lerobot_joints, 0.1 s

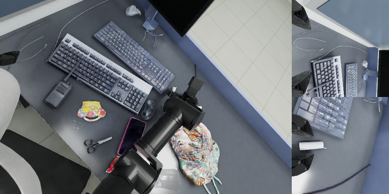R joints -40 -14 -11 -61 22 52 38, 653 -418 18, 64 7 -77, 10 -99 0, 39. L joints 23 23 19 -157 62 73 32, 380 229 173, 81 -12 -58, -14 -99 0, 92. Camera 113 -159 848, 46 -15 -88, 39 -85 35
{"right_j1.pos": -39.6, "right_j2.pos": -14.0, "right_j3.pos": -11.1, "right_j4.pos": -61.1, "right_j5.pos": 21.8, "right_j6.pos": 51.6, "right_j7.pos": 38.0, "right_grip.pos": 42, "left_j1.pos": 22.6, "left_j2.pos": 23.1, "left_j3.pos": 19.5, "left_j4.pos": -157.4, "left_j5.pos": 62.3, "left_j6.pos": 73.0, "left_j7.pos": 31.8, "left_grip.pos": 100}

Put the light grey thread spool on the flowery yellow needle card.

{"right_j1.pos": -39.9, "right_j2.pos": -13.9, "right_j3.pos": -11.1, "right_j4.pos": -60.2, "right_j5.pos": 21.7, "right_j6.pos": 51.0, "right_j7.pos": 37.6, "right_grip.pos": 41, "left_j1.pos": 22.6, "left_j2.pos": 23.1, "left_j3.pos": 19.5, "left_j4.pos": -157.4, "left_j5.pos": 62.3, "left_j6.pos": 73.0, "left_j7.pos": 31.8, "left_grip.pos": 100}
